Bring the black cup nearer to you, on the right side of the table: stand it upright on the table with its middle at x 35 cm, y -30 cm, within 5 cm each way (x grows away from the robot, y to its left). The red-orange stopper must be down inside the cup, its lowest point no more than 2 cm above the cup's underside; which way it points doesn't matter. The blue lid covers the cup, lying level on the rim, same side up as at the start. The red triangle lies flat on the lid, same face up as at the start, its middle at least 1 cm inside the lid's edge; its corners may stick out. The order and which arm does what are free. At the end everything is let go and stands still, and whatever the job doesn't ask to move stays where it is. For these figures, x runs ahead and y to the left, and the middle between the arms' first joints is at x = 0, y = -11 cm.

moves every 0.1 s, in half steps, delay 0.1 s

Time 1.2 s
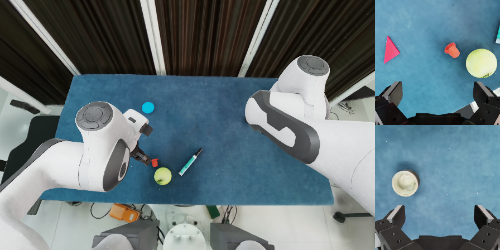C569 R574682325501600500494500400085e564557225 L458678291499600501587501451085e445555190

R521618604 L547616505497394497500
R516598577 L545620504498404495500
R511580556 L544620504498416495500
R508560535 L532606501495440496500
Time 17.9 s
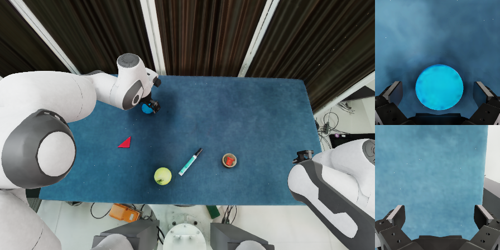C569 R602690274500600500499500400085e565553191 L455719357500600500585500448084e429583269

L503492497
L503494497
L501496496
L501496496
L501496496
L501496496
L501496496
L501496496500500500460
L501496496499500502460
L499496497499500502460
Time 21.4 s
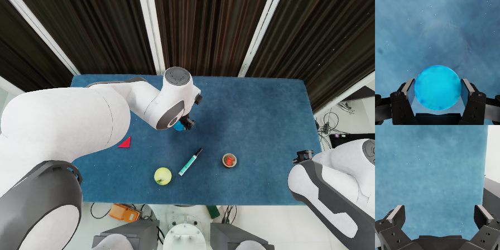C569 R602690274500600500499500400085e565553191 L497701328498600499579501439054e445567251

L643482400501506496490
L644488401501506496490
L644490401501506496490
L641498404499506497490
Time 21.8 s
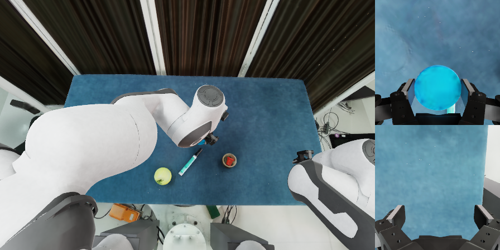C569 R602690274500600500499500400085e565553191 L519699312499600500576501435054e452565247

L637504409
L619512428499502497490
L606520446501502498490
L582532469
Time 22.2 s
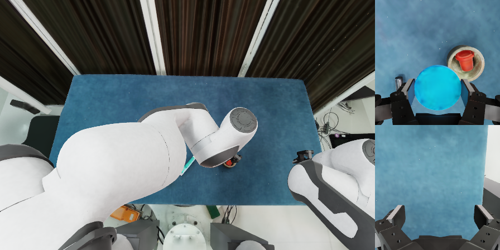C569 R602690274500600500499500400085e565553191 L537698296499600500574501432054e459566244

L563544485
L542548503
L529550513
L525544520
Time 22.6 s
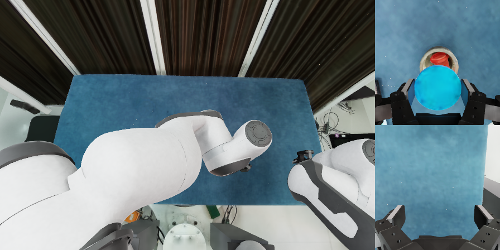C569 R602690274500600500499500400085e565553191 L544702290498600500573502432054e463568245

L525538520
L525528518
L527520514500500494490
L527514514500500494490
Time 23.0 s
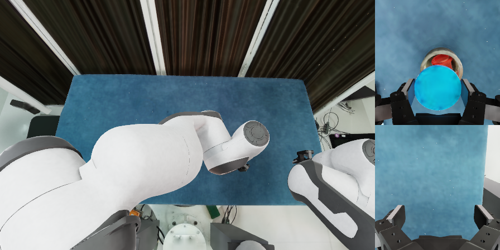C569 R602690274500600500499500400085e565553191 L543706291497600499573502432054e464570247

L527512514502500494490
L527512514502500494490
L527512514
L524512511
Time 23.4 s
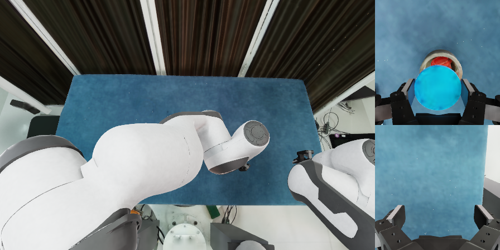C569 R602690274500600500499500400085e565553191 L544706291498600500573501432054e465570248

L517510506
L509506504
L504502501
hold
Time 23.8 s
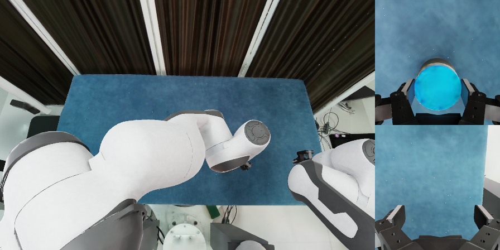C569 R602690274500600500499500400085e565553191 L547708293500600500573500432054e466572250

L498496499
L496496499
L496496499
L496496499
L496496499
L496496499
L496496499
L496496499
L496496499
L496496499
L496496499
L497498497
L495498496
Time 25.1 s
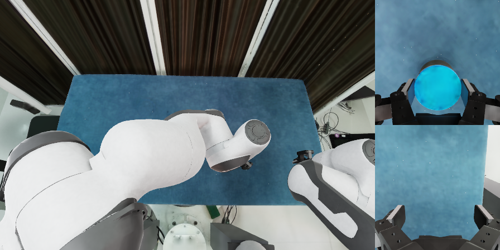C569 R602690274500600500499500400085e565553191 L547708293500600500573500432054e466572250

L495500496
L497500497
hold
hold
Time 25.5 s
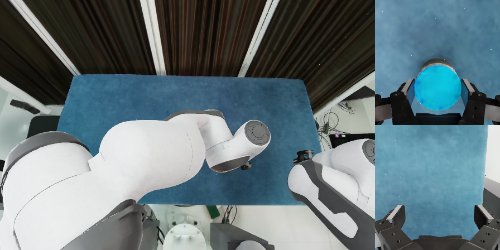C569 R602690274500600500499500400085e565553191 L547708293500600500573500432054e465572250

hold
hold
L500502500498500499531
L501502503498498499531
L501502503498500499531
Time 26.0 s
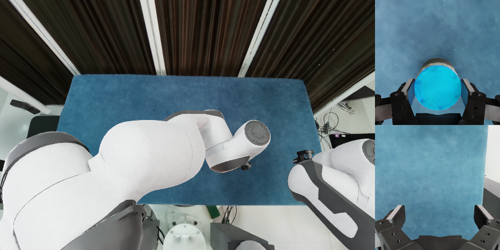C569 R602690274500600500499500400085e565553191 L547708293500600500573500432058e465572250

L501502503498500499523
L499484502498500499515
L499464502498500499506
L463452507
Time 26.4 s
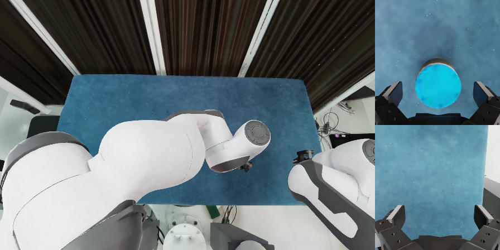C569 R602690274500600500499500400085e565553191 L547707293500600501573500432085e465571249

L425444512
L371454518
L334466521
L312480521
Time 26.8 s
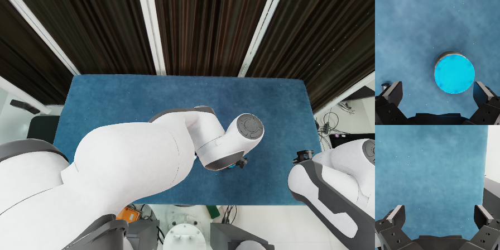C569 R602690274500600500499500400085e565553191 L538701296500600501574501433085e460567245

L309490518498506499500
L315498515499506497500
L319502515501508496500
L322506518501508496500
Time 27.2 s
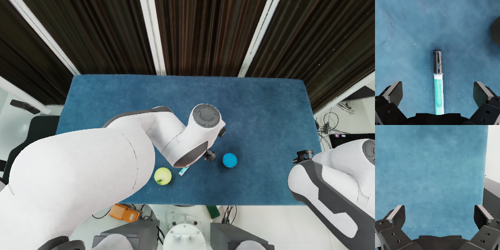C569 R602690274500600500499500400085e565553191 L509700300498600499574501433085e451560237

L323508521501508496500
L325512522501506496500
L328516525501506496500
L330520526501506496500
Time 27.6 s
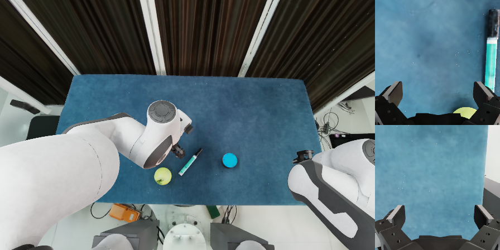C569 R602690274500600500499500400085e565553191 L482702304498600499573501431085e445557232

L332526526502508494500
L338532527502508494500
L345538527500506494500
L370544526500506496500
